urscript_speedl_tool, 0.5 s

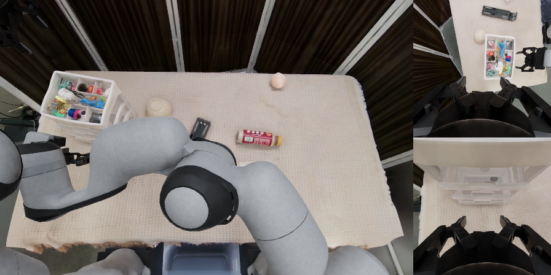R -446 742 233, 9 88 46, 98 -1 -18, 85. L -467 465 475, 15 99 -3, -19 0 -98, 85. Camera 843, 0 93 37, 100 0 0

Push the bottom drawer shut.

speedl(in_tool([-0.001, 0.000, -0.001, 0.00, 0.00, 0.00]), a=5) # right
rq_move(2) # right
speedl(in_tool([0.000, 0.000, 0.000, 0.00, 0.00, 0.00]), a=5) # left
rq_move(0) # left
